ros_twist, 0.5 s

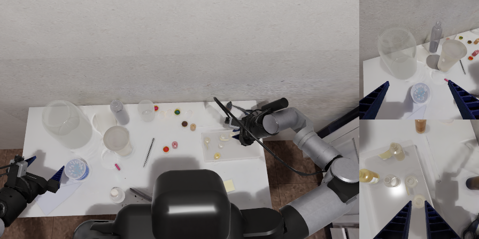R 389 -240 52, 11 48 -87, 97 -22 0, 24. L 245 423 282, 77 -30 -56, -35 -94 2, 103. Camera 42 -5 1254, 33 -1 -94, -4 -100 0

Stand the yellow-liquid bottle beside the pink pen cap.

right_twist: {linear: {x: 0.001, y: 0.000, z: 0.077}, angular: {x: 0.00, y: -0.01, z: 0.00}}
right_gripper: {position: 0.027}
left_twist: {linear: {x: 0.000, y: 0.000, z: 0.000}, angular: {x: 0.00, y: 0.00, z: 0.00}}
left_gripper: {position: 0.103}
